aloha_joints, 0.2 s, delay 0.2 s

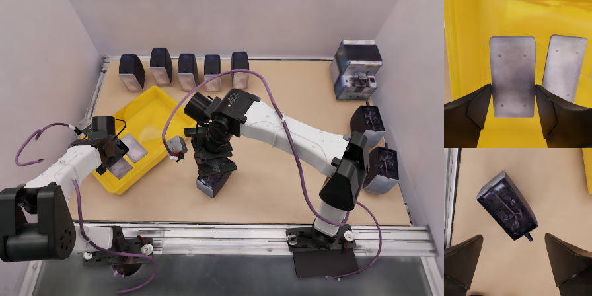R joints 54 102 100 -71 -13 -51, 205 2 183, -4 35 -94, 95 29 7, 88. L joints -2 80 42 -24 -26 -41, 291 352 53, 42 42 -80, 72 -69 2, 60. Camera -117 -5 842, 47 -2 -88, -6 -100 -1
[-0.026, 1.395, 0.738, -0.419, -0.447, -0.717, 0.68, 0.941, 1.781, 1.744, -1.241, -0.229, -0.895, 1.00]

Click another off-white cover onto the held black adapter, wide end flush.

[-0.228, 1.187, 0.951, -0.854, -0.490, -0.663, 0.46, 0.965, 1.726, 1.575, -1.048, 0.018, 0.027, 1.00]
